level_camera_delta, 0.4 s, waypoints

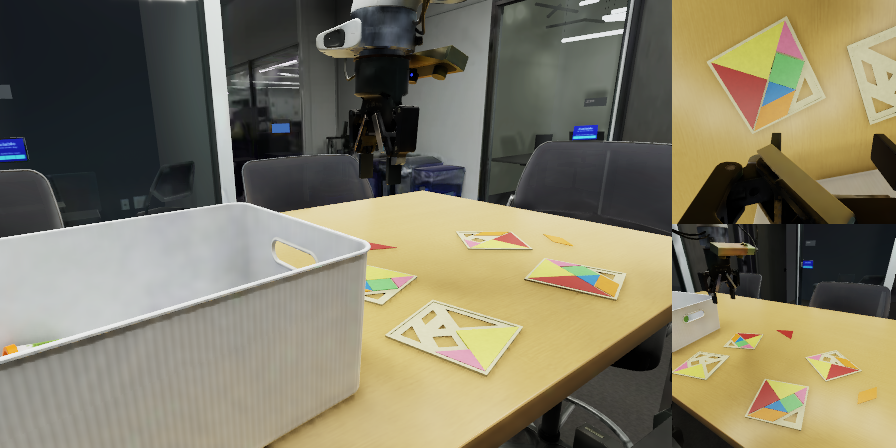R 62 84 579, -2 100 -2, 45 -1 -89, 70. Camera 273, 0 26 97, 100 2 0

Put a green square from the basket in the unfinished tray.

R398494378502483498499
